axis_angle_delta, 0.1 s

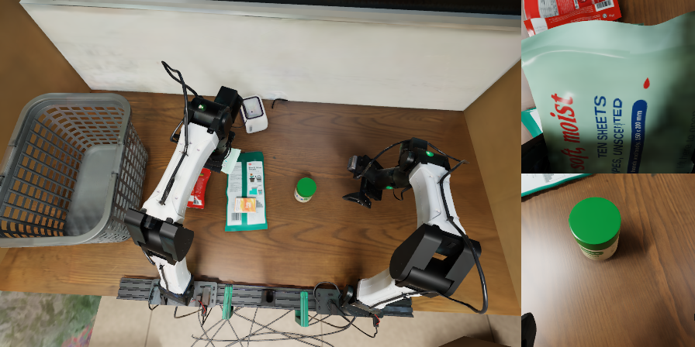R 335 -235 165, 16 62 -76, 97 -24 0, 97. L 365 170 241, 16 16 -97, 96 -26 11, 71. Camera 26 36 908, 40 0 -92, 6 -100 2

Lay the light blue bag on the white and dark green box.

right position: 0.0 0.0 0.0; rotation: -0.21 0.94 -0.27 0.1; gripper: 9.7
left position: 0.4 -1.7 -3.0; rotation: -0.19 0.80 0.57 5.6; gripper: 6.6
